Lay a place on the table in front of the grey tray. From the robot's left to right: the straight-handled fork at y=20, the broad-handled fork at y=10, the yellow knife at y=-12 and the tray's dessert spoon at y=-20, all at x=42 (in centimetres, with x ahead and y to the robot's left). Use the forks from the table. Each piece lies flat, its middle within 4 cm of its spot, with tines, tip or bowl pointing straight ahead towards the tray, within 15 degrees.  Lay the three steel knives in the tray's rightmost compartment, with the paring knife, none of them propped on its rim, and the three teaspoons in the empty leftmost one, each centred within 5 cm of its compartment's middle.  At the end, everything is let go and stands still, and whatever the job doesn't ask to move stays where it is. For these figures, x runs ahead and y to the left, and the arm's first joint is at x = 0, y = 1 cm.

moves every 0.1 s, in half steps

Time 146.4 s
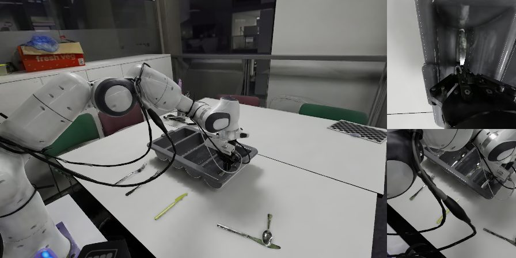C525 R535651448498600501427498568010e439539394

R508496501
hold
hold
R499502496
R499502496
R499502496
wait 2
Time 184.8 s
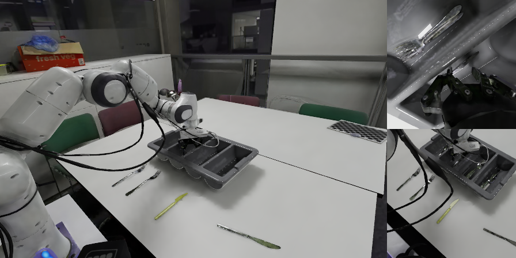C525 R491654488497600499401496484061e425534406

R509522505504506495500
R509524505504504495500
R508524502504504495500
R507522504504504495500
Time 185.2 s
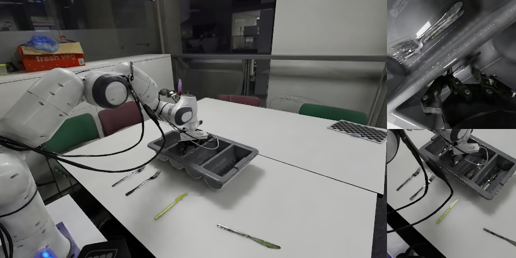C525 R491657488497600499401497485061e426536406

R509516505501504496500
R509512505501504496500
R509508505502504494500
R509506505504504495500
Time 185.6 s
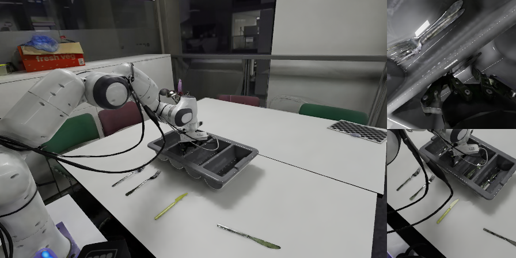C525 R490658488497600499401497485061e426536407

R509504505504504495500
R509504505504504495500
R508506502501504496500
R504506501
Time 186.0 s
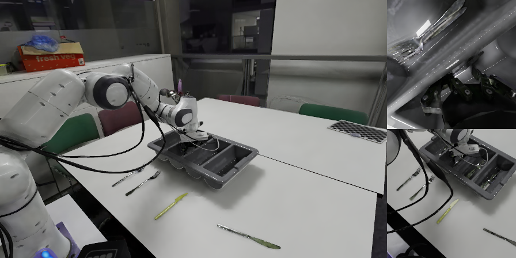C525 R492658489498600500401498486061e426536407

hold
hold
hold
hold
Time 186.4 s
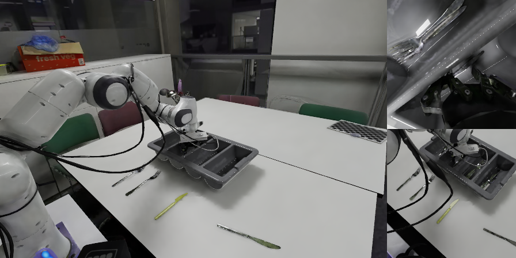C525 R492658489499600500401499486061e426537407

hold
hold
R501502496500500500460
R501502496500500500460
R499502496500500500460
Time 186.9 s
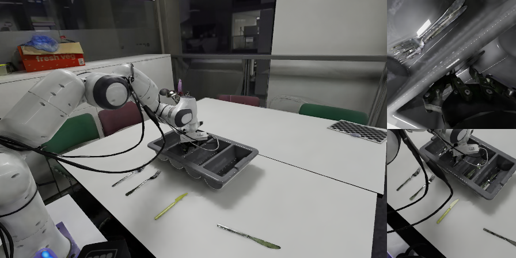C525 R492658489499600500401499486043e426537407

R497502495499500502460
R495502496499500502463
R495502496499500502473
R495498496499510502476
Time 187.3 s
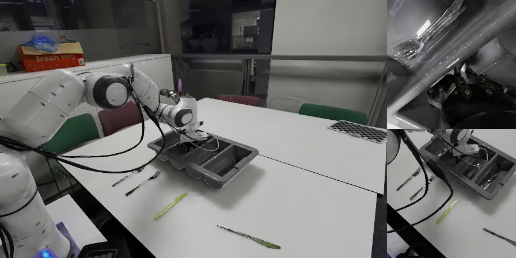C525 R492658489500600500401500489024e426537407

R495494496499520502477
R495482496499532502477
R496470494499540502479
R496464492499546502481
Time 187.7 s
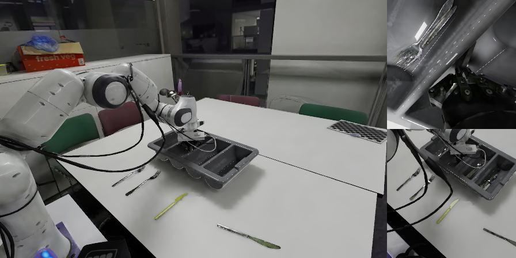C525 R492657490500600501400500504016e425536408

R494462492499552504483
R491462489499554504486
R489462488499554504489
R487458489500556506490
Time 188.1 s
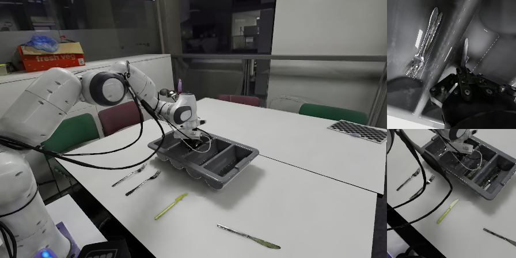C525 R494654490502600501405501530011e423535408

R485452489500556506490
R485442489500556506490
R482432490500554506490
R479394493500546506490
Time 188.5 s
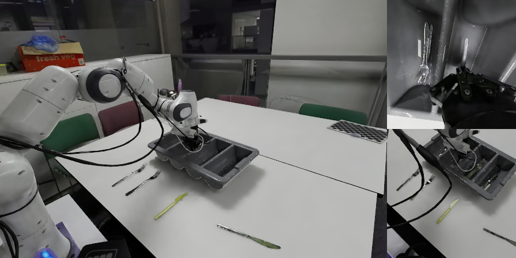C525 R495650490502600501416501555011e421532408

R477360494500540506490
R475346494499530508490
R473346493501526509490
R473390491501516509490
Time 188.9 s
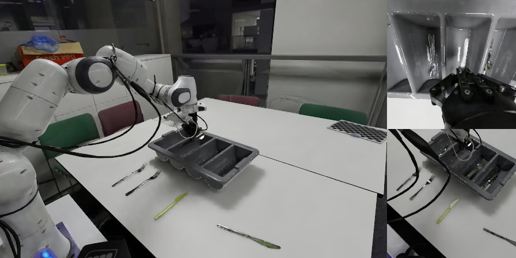C525 R495631490502600501426501567011e418525406

R473434491502510507490
R473470491500504506490
R473488493499502508490
R476490496499502508490
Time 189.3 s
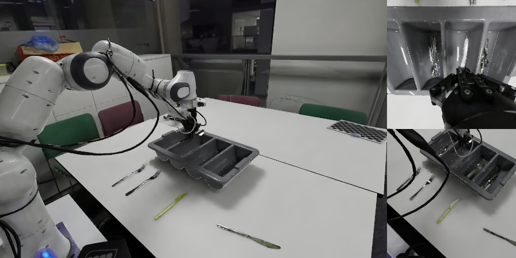C525 R494627489502600500427501569011e416522405

R480484498500502506490
R484482499
R488484498
R490488497
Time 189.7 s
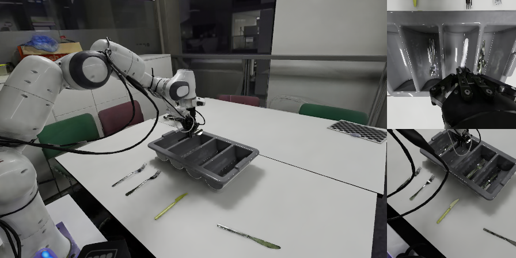C525 R492625489500600501428499569011e416521404

R495494496
hold
hold
hold
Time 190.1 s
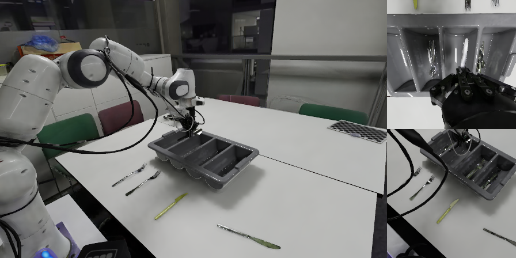C525 R491625489499600500428499570011e415520404

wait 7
R501500477
R500498449497500497490
R498496423496502494490
R495492406496500492490
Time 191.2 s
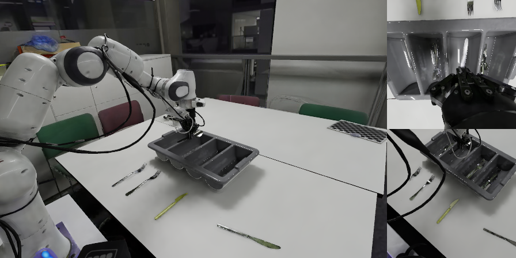C525 R492625482499600499430501571011e414517402

R491490398495498490490
R487488393495498490490
R484488394495496490490
R482488393495496490490
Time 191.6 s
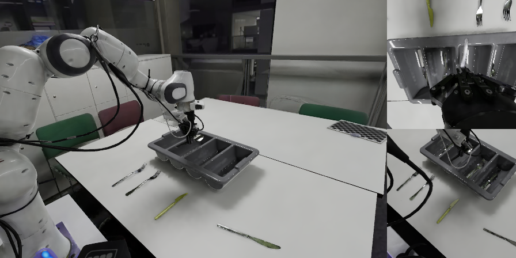C525 R492624468502600495431505572011e411509396

R484488394495496490490
R484490396495496490490
R485490396495496490490
R485488398495496490490
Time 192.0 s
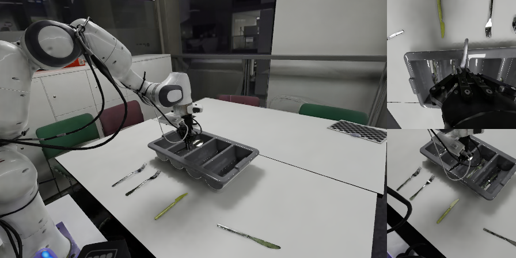C525 R490624453505600492432510572011e407502389

R486488401495498490490
R487486403495498490490
R487486403495498490490
R489488404495498488490
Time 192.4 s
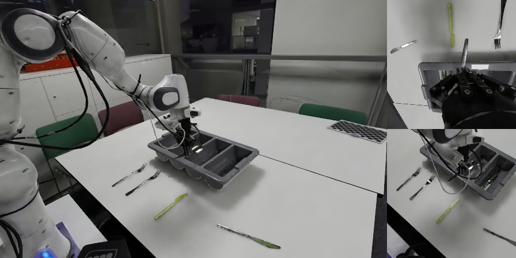C525 R489623437508599488432514572011e403497382

R489488406495500488490
R489488406495500488490
R488488408495500488490
R490488408495500488490
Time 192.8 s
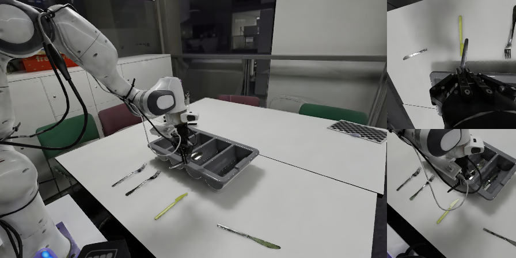C525 R488623422511598484433520572011e400493374

R490488408497500489490
R492490409497500489490
R493500411497500489490
R494510414495500488490
